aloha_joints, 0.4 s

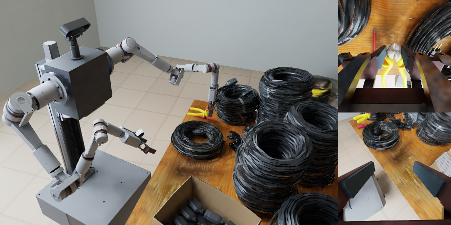R joints 138 -85 -98 -105 51 113 -20, 529 -85 233, 33 62 -71, 88 -47 0, 77. L joints -131 -55 122 -95 -52 112 -43, 612 483 113, 0 -4 -100, 20 -98 4, 33. Torso joints 515. Base. Camera 1108 -937 1133, -40 72 -56, 87 49 0
[-2.292, -0.967, 2.121, -1.654, -0.912, 1.951, -0.753, 0.42, 2.417, -1.485, -1.704, -1.839, 0.890, 1.968, -0.354, 0.99, 0.515, 0.000, 0.000, 0.000]

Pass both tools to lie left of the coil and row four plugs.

[-2.182, -0.925, 2.165, -1.635, -0.859, 1.821, -0.619, 0.00, 2.417, -1.486, -1.704, -1.839, 0.890, 1.968, -0.354, 0.99, 0.515, 0.000, 0.000, 0.001]
